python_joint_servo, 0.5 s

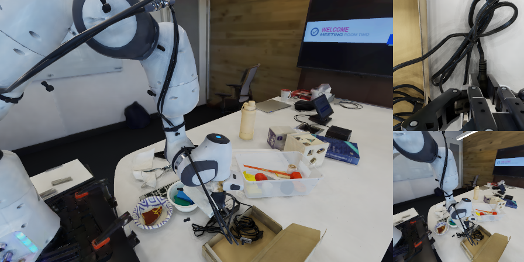R joints -24 51 2 -121 -9 171 -13, 493 -179 23, 0 1 -100, 3 100 1, 17. Camera 127 -515 636, 58 68 -45, 76 -65 -1
arm.servo_j([-0.413, 0.885, 0.029, -2.104, -0.154, 2.991, -0.231])
arm.gripper.move(0.017)

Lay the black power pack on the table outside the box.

arm.servo_j([-0.400, 0.887, 0.015, -2.106, -0.156, 2.997, -0.224])
arm.gripper.move(0.000)
